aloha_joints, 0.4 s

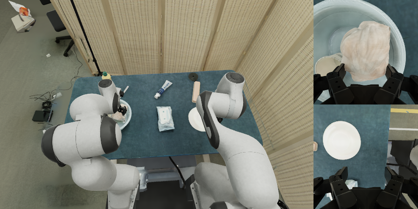R joints -13 -43 11 -154 8 111 32, 324 -252 305, 0 0 -100, -100 -9 0, 70. L joints -1 -4 11 -150 2 147 -28, 427 319 128, 1 1 -100, -17 -99 -1, 73. Camera -106 40 1141, 51 1 -86, 2 -100 0
[-0.025, -0.067, 0.185, -2.621, 0.037, 2.562, -0.487, 0.85, -0.234, -0.749, 0.195, -2.684, 0.140, 1.939, 0.564, 0.82]

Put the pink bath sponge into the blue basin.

[-0.028, -0.044, 0.185, -2.645, 0.017, 2.603, -0.457, 0.45, -0.234, -0.749, 0.195, -2.684, 0.140, 1.939, 0.564, 0.82]
